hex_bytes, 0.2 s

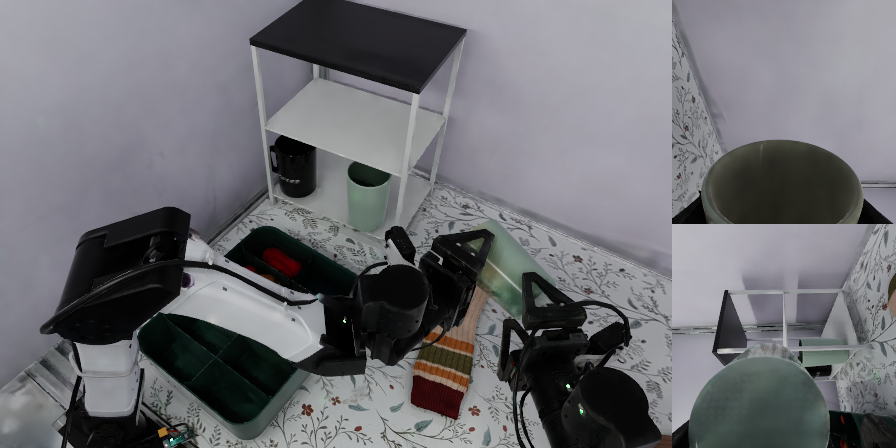R 235 536 353, -9 4 100, 0 100 -4, 95. L 188 521 419, 73 1 69, 1 -100 0, 81. Camera 755, 0 73 68, 100 0 0

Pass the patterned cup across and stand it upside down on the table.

8027FD832800800800000800800800800800800939
